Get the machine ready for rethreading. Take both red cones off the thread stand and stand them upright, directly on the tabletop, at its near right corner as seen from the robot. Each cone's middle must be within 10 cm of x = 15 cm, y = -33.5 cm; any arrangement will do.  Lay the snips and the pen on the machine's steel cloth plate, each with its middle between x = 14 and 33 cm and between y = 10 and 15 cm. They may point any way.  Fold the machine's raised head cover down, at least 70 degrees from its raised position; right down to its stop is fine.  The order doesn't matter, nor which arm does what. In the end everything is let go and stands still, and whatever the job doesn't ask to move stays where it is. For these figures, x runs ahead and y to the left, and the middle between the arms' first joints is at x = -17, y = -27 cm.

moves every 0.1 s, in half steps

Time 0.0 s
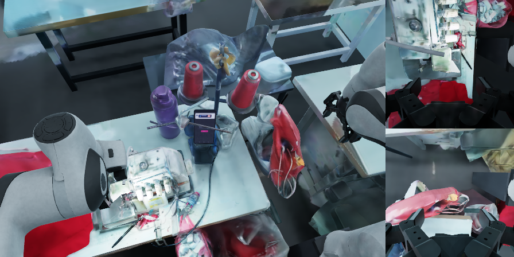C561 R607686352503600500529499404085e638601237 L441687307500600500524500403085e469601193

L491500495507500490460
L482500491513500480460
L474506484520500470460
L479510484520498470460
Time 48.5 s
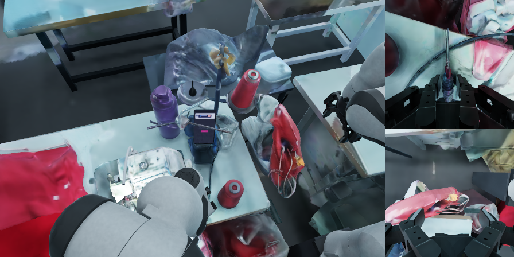C561 R607686352503600500529499404085e638601237 L501759313508600504415509448026e478602257

L500502500500500500474
L500502500500500500481
L500502500500500500481
L500502500500500500482
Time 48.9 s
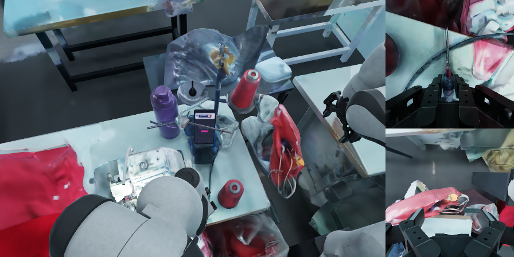C561 R607686352503600500529499404085e638601237 L501759313508600504415509448018e477602257

hold
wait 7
L499470497
L497438496
L501402489503498499490
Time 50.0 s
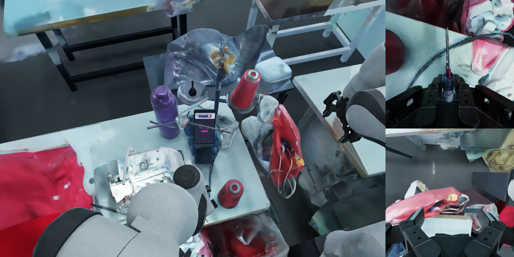C561 R607686352503600500529499404085e638601237 L501751313508600505415509448018e473599249

L501396480504498500490
L498400474504498500490
L497402476504496500490
L490400481506496501490
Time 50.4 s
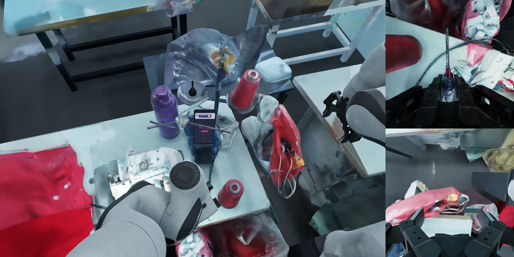C561 R607686352503600500529499404085e638601237 L501730309508599509416512447018e457594225

L485402481506498501490
L474404481505498498490
L464406483505498498490
L448414488507500499490
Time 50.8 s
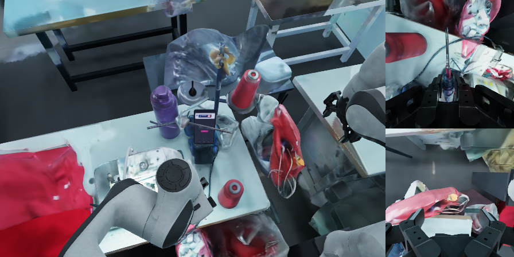C561 R607686352503600500529499404085e638601237 L496710307509599514417515447018e445599201

L441420491505502498490
L431428497505504496490
L426432499505504496490
L419440502505504496490
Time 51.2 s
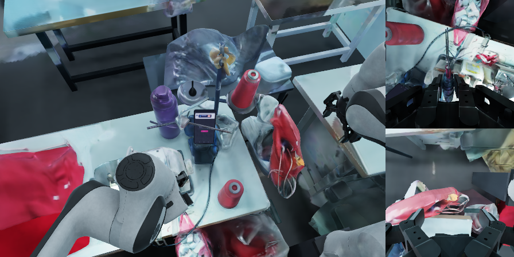C561 R607686352503600500529499404085e638601237 L482695307512598518416520449018e439608185

L417446503505506496490
L425458505505506496490
L434466506502504496490
L445474505502504496490
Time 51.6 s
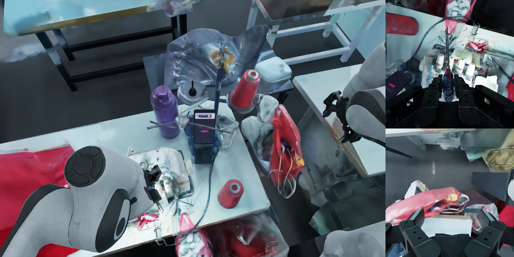C561 R607686352503600500529499404085e638601237 L466687309515597520415523453018e437613178

L442476507503506495490
L435478506503508495490
L438482506501506494490
L439486508500508491490
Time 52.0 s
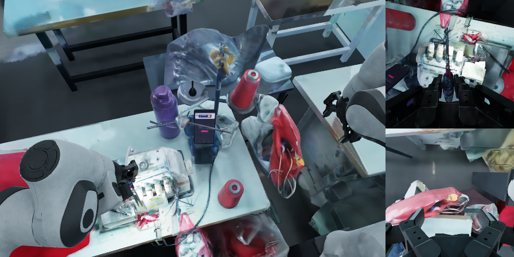C561 R607686352503600500529499404085e638601237 L455683311519596522414527456018e436614177

L437492512500510491490
L437496512500508491490
L441504514501510489490
L441512516500512487490
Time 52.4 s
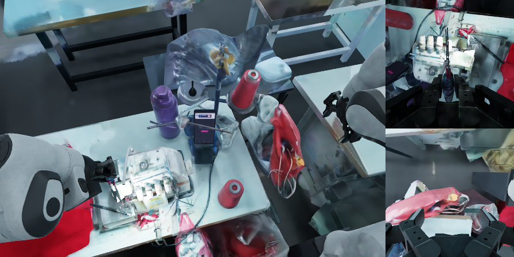C561 R607686352503600500529499404085e638601237 L440682314528594521414534463018e432613181

L442518519500510487490
L449524523499510488490
L456532524499512488490
L456538524499510488490
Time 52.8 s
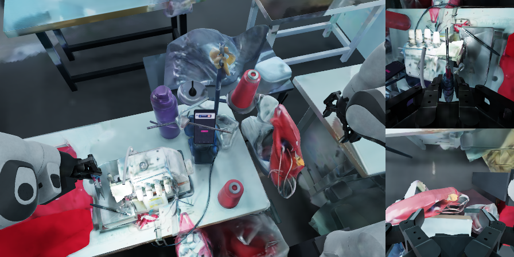C561 R607686352503600500529499404085e638601237 L430687318536591519414540469018e428610189

L463542528500506491490
L472548528499506493490
L476552528498506495490
L480554530e489482567
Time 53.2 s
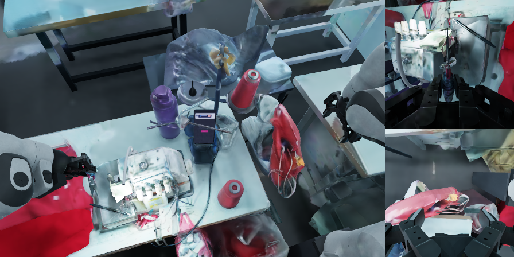C561 R607686352503600500529499404085e638601237 L422698324541590517415544473018e423607201

L483556532496500498490e493482569
L487558529
L492558532497500501490
L493562530
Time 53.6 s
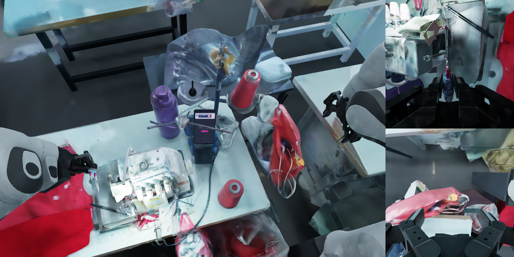C561 R607686352503600500529499404085e638601237 L419710330540590515414543471018e422604215

L493564526497500501490
L499562527496498503490
L500558525
L505556521499498502490
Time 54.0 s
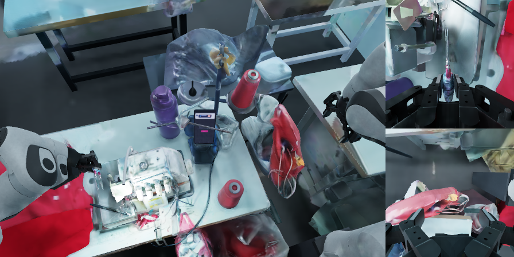C561 R607686352503600500529499404085e638601237 L418722335538592514414540470018e421604227

L503538511
L503530506497500501490
L505530503
L508532506
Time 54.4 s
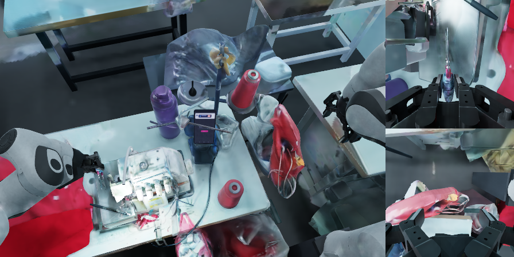C561 R607686352503600500529499404085e638601237 L418728337536592514413539469018e419605232

L509526505
L506520501
L506518501
L506518501
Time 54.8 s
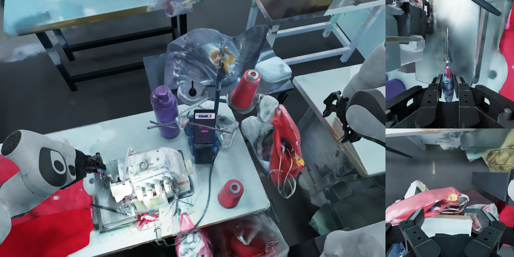C561 R607686352503600500529499404085e638601237 L418732338536592514413539469018e417607234

L509520500
L509520500
L507518499
L507512499
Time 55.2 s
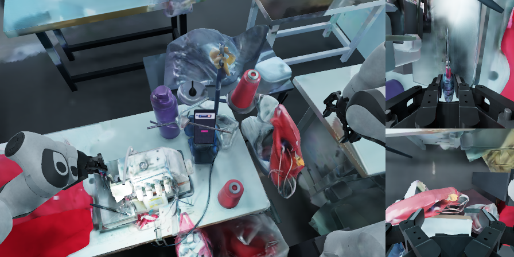C561 R607686352503600500529499404085e638601237 L418734338536592514413539469018e415608235

L508506498
L506504497
L506504497
L505504498
